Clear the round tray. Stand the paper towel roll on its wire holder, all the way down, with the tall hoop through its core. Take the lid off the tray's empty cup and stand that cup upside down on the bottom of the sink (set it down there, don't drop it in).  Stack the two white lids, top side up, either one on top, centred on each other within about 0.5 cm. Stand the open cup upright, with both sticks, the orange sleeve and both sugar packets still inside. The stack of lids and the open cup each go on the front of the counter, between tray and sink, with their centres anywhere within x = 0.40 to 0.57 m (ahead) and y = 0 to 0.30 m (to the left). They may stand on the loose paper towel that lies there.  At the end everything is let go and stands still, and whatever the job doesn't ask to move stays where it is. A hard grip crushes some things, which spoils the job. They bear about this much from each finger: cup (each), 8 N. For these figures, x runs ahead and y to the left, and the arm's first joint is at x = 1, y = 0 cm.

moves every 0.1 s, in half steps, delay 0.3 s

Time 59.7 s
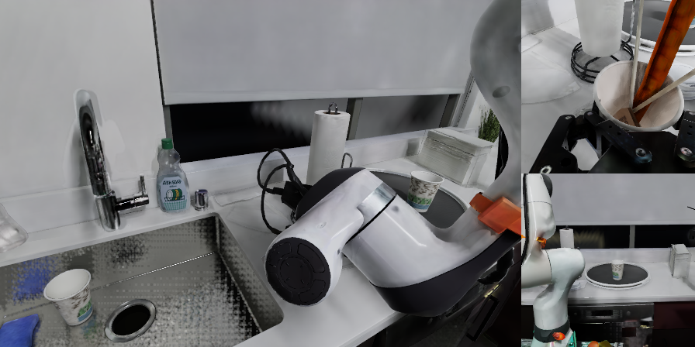C524 R543591371533549580592500462080e597468296

hold
R498504499
R498504499
R498504499498498499509
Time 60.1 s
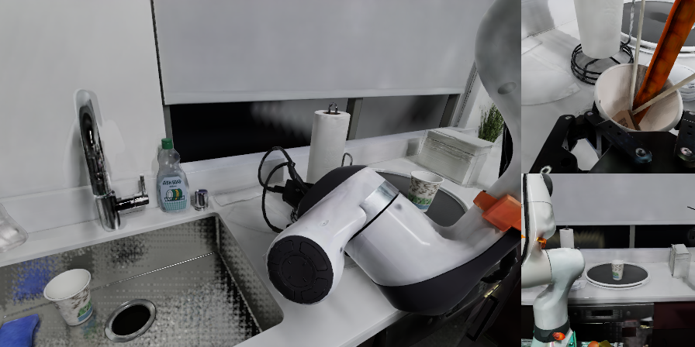C524 R543591371533549581592500462080e597467296

R498504499498498499509
R488488474498498499507
R478472449
R472452418
R477436398
R536442397500504496500
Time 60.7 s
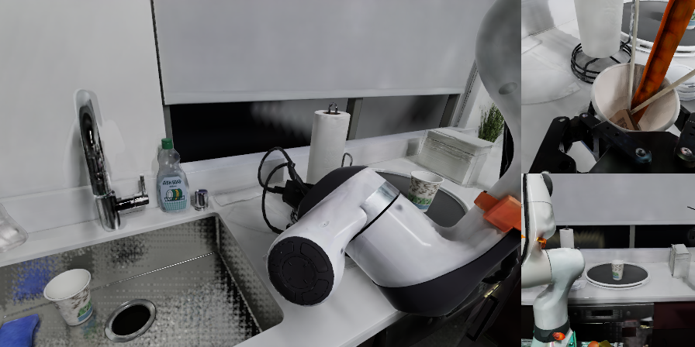C524 R543590370532550581593500463088e597467295

R594454405501506494500
R650472418503508495500
R683480428504508495500
R699484440504510497500
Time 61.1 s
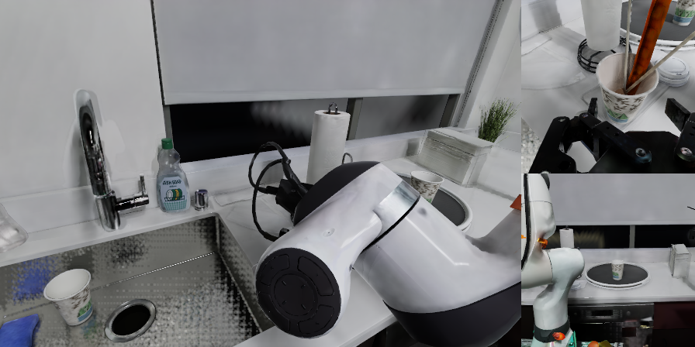C524 R540585356531551580593501464088e601463289

R701484450503510499500
R697486476504510502500
R694486502503512504500
R684488541503512504500
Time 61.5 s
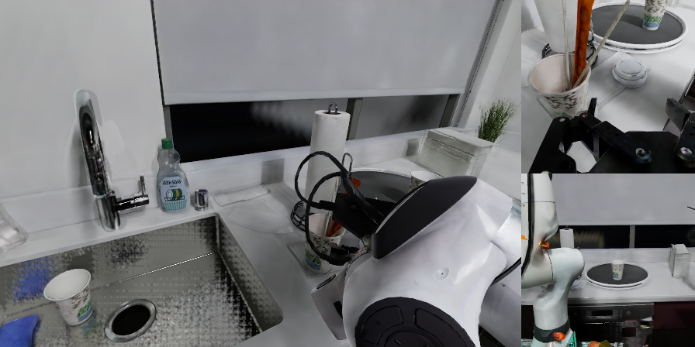C524 R563584347536548580592498460088e612456282

R673488574503512504500
R653490606505512504500
R635492626505512504500
R608496646503512504500
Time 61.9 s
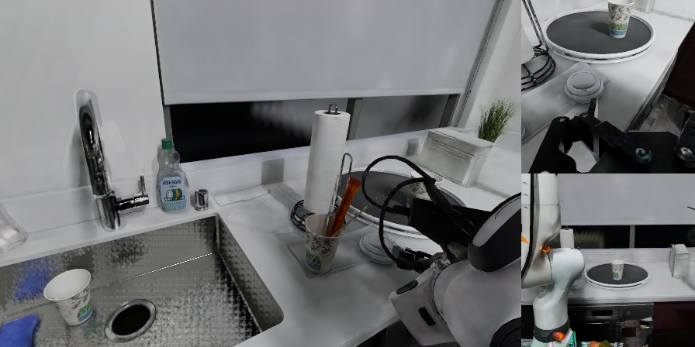C524 R592583347541545579589497455088e625451276

R587500661503510504500
R562502678502510501500
R542508691502508501500
R528516702501506498500
